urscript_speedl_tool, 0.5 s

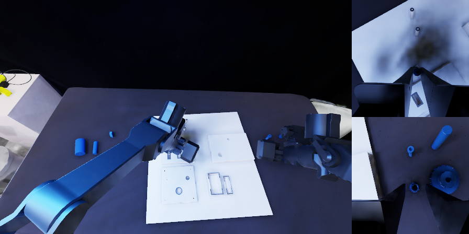R 349 506 179, 9 92 39, 98 0 -21, 35. L -10 514 224, 20 91 36, 87 0 -49, 9. Camera 548, -1 84 55, 100 1 0

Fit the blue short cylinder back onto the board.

speedl(in_tool([0.000, 0.000, 0.000, 0.00, 0.00, 0.00]), a=5) # right
rq_move(153) # right
speedl(in_tool([0.003, 0.000, -0.005, 0.00, 0.01, -0.01]), a=5) # left
rq_move(184) # left
